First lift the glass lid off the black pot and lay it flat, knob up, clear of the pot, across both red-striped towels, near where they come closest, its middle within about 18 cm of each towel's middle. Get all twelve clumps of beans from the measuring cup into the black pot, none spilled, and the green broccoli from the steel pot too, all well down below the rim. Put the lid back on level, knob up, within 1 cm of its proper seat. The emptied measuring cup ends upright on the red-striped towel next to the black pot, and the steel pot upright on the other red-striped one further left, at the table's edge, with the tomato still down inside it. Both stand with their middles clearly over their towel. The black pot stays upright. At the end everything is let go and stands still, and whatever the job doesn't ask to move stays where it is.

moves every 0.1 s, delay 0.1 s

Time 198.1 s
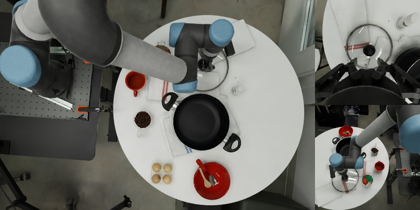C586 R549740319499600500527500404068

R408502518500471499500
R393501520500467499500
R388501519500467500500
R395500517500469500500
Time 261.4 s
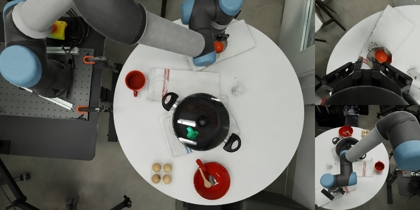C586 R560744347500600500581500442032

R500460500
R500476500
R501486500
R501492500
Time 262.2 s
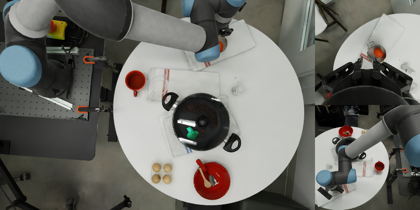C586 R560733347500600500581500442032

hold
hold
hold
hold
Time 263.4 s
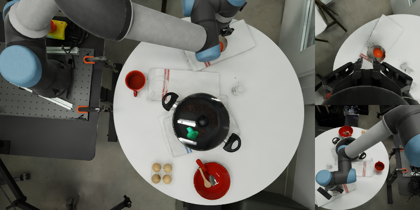C586 R561732347500600500581500442032

hold
hold
hold
hold
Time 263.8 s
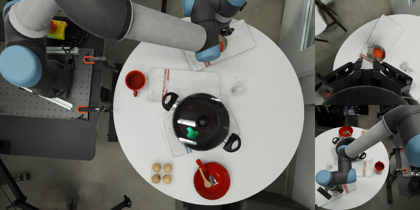C586 R561732347500600500581500442032

done
